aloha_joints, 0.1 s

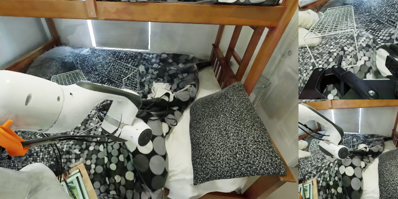R joints 13 -19 2 -158 85 114 54, 333 302 314, -3 93 -36, 98 -4 -18, 80. Camera 162 -302 906, 43 63 -65, 82 -57 0
[0.231, -0.337, 0.027, -2.762, 1.482, 1.996, 0.935, 0.90]

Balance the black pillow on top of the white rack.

[0.182, -0.247, -0.042, -2.684, 1.483, 1.935, 0.951, 0.95]
